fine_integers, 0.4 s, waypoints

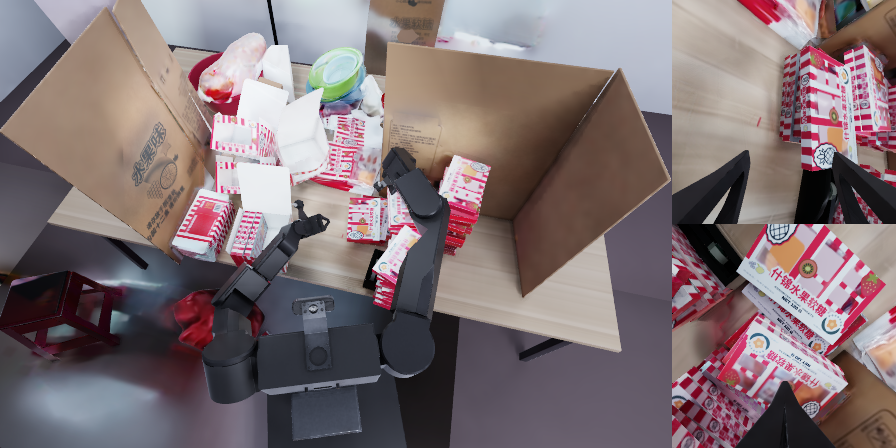R 597 -311 287, -6 11 -99, 89 46 0, 0. L 551 -33 192, 48 -62 -62, -14 -76 64, 62. Camera -158 -43 1390, 50 -3 -86, -11 -99 -2
59658,-31082,28654,-15687,-25931,-1033,0,55056,-3291,19175,23339,593,6676,6164

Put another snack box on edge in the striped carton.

59662,-31086,28647,-15687,-25930,-1038,39,55425,-9555,16913,20664,1949,5788,6278
